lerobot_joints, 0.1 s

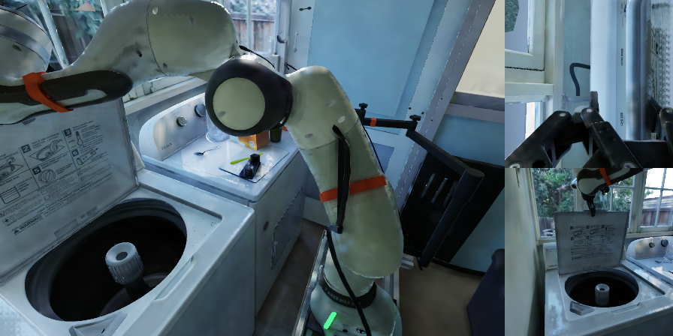R joints 8 32 14 -62 -47 116 -49, 818 120 404, 57 -40 -72, -77 5 -63, 45. Camera 43 437 647, 35 -76 -55, -91 -42 0
{"j1.pos": 7.5, "j2.pos": 31.7, "j3.pos": 14.4, "j4.pos": -62.0, "j5.pos": -46.7, "j6.pos": 115.8, "j7.pos": -48.7, "grip.pos": 51}

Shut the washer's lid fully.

{"j1.pos": 5.8, "j2.pos": 17.2, "j3.pos": 13.8, "j4.pos": -85.3, "j5.pos": -49.4, "j6.pos": 123.7, "j7.pos": -39.9, "grip.pos": 51}
